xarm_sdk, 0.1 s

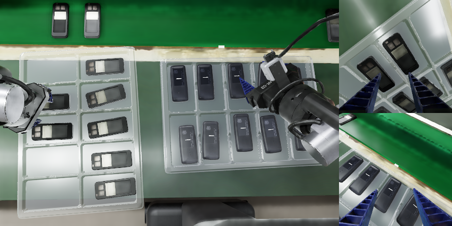R 396 -70 112, 68 36 -63, 57 -81 15, 73. L 302 480 62, 16 0 -99, 86 -49 14, 57. Camera 144 196 862, 18 -6 -98, -1 -100 6
right.set_servo_cartesian([395.6, -70.0, 111.9, 167.1, -49.4, 44.8])
right.set_gripper_position(602)
left.set_servo_cartesian([301.9, 480.0, 62.4, 172.2, -4.5, 60.8])
left.set_gripper_position(465)

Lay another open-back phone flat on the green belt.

right.set_servo_cartesian([376.4, -39.5, 116.2, 168.1, -51.5, 48.0])
right.set_gripper_position(606)
left.set_servo_cartesian([282.9, 490.0, 60.8, 173.3, -1.2, 67.8])
left.set_gripper_position(461)
